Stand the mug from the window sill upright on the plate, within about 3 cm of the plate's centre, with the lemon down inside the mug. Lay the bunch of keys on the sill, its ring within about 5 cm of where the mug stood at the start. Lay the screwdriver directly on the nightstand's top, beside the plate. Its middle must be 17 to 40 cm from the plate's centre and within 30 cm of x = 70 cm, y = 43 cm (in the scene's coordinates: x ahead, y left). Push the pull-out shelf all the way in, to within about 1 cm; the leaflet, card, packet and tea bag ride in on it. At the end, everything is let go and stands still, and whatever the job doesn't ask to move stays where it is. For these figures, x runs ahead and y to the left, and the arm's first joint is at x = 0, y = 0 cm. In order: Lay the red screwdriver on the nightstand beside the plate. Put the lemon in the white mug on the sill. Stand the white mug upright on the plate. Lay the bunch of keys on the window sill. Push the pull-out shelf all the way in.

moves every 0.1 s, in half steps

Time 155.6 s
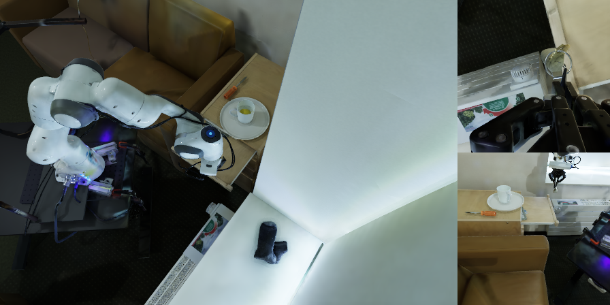C563 R482811381497600501582502557008e391673387

R503444422
R506448438
R509448433
R514448429
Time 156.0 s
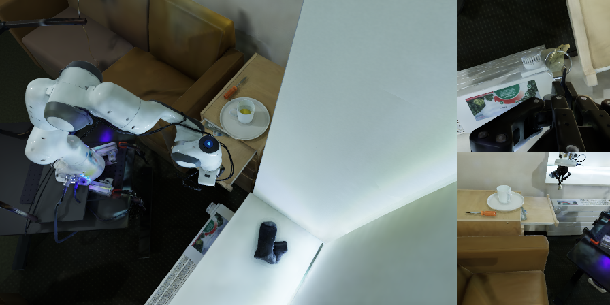C563 R481809369497600501582502557008e390672383

R518448418
R519450435
R523452431
R528454427
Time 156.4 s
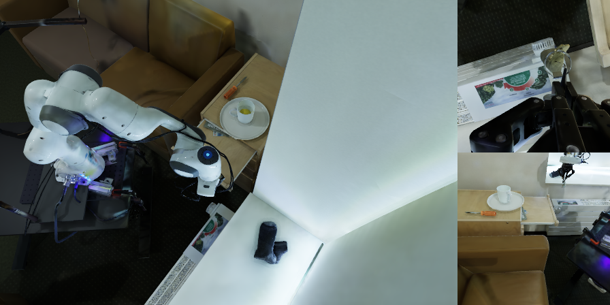C563 R481807358497600501582502557008e389672380

R532454416
R532460432
R536466428
R541472424
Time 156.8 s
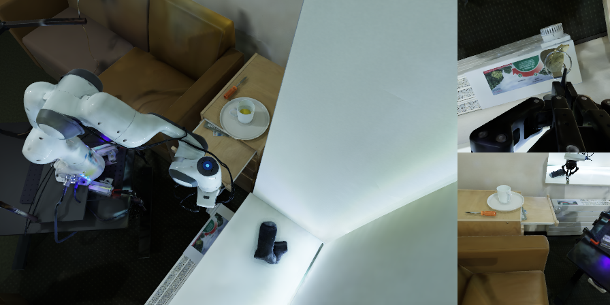C563 R481804348498600501582501557008e389672377

R545474413
R542476429
R544476425
R546476420
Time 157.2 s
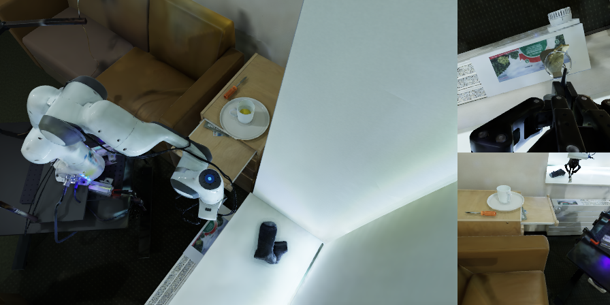C563 R483804337497600502582501557008e391675373

R551476411
R546476428
R550478422
R552478418
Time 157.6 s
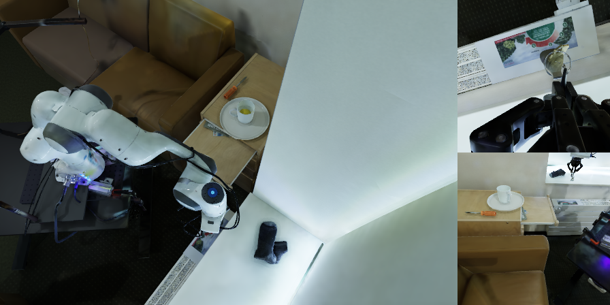C563 R486804325497600502582501557008e394680368

R554476408
R550476425
R550478419
R553480417
